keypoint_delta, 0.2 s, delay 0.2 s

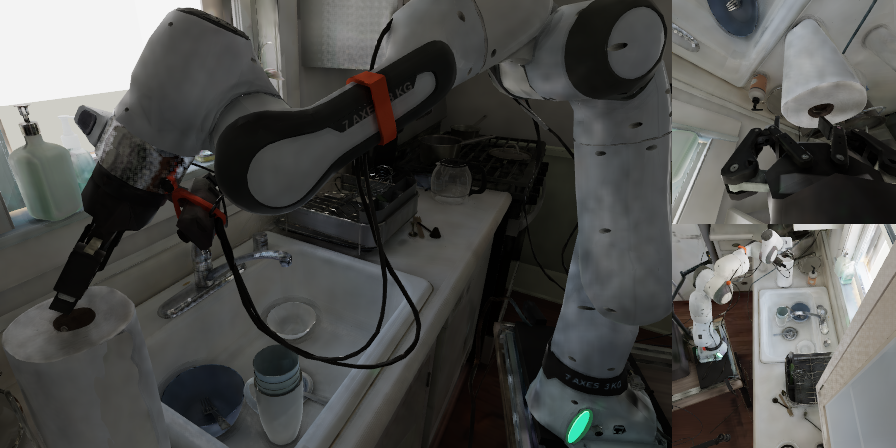R -307 277 391, -56 82 -11, 19 0 -98, 66. Camera 582, 0 44 90, 100 0 0

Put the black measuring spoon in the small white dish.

R559457532522511505494499511
